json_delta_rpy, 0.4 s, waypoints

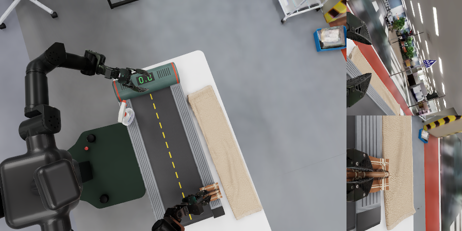R 621 -280 100, 79 5 -61, 6 -100 1, 12. L 461 367 211, 85 -52 3, -49 -81 -32, 59. Camera 490 21 1477, 4 12 -99, 97 -25 1

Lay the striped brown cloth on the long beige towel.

{"right": {"position": {"x": 118.0, "y": 71.6, "z": 8.1}, "rotation": {"roll": 0.7, "pitch": -1.7, "yaw": -0.2}, "grip": 0.00}, "left": {"position": {"x": 0.0, "y": 0.0, "z": 0.1}, "grip": 0.63}}
